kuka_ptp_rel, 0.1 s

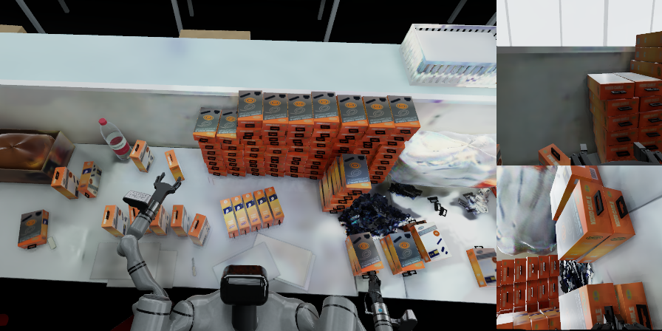R joints -28 93 -116 -34 16 -61 120, 182 -525 76, 89 -14 -42, -42 6 -91, 7. L joints -12 -119 48 86 110 56 -122, 518 324 289, 93 -25 -26, -26 -96 0, 66. Camera -21 -10 1352, 49 1 -87, 2 -100 0

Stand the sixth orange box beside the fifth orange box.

R: PTP_REL {A1 -1.08, A2 0.00, A3 0.74, A4 -0.54, A5 0.40, A6 -2.51, A7 -0.32}
R: GRIP(0.0)
